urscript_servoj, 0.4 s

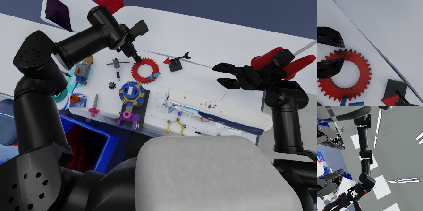R joints 149 -146 -156 -79 -56 26 91, 418 -91 340, -23 94 25, 87 31 -38, 53. L joints -76 43 -90 -72 57 56 -24, 553 283 61, 19 -18 -96, -70 -72 -1, 26. Camera 149 58 863, 20 5 -98, 24 -97 0
servoj([2.5962, -2.5437, -2.7218, -1.3774, -0.9712, 0.4596, 1.5882]) # right
rq_move(109) # right
servoj([-1.3282, 0.7570, -1.5673, -1.2484, 0.9941, 0.9854, -0.4128]) # left
rq_move(182) # left

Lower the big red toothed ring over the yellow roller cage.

rq_move(107) # right
servoj([-1.3073, 0.7271, -1.5742, -1.2004, 0.9821, 0.9588, -0.4196]) # left
rq_move(179) # left
